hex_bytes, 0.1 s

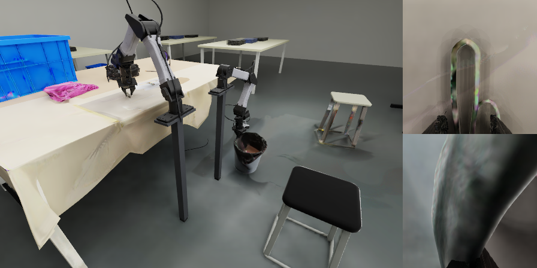R 308 838 1405, 8 99 8, 64 1 -77, 4. L -442 387 1159, -18 93 33, 89 1 46, 29. Camera 1143, 0 50 87, 100 0 0

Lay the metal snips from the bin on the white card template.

80B7FC7FA80480480AFFF8007F67FA8097FF7FDD44
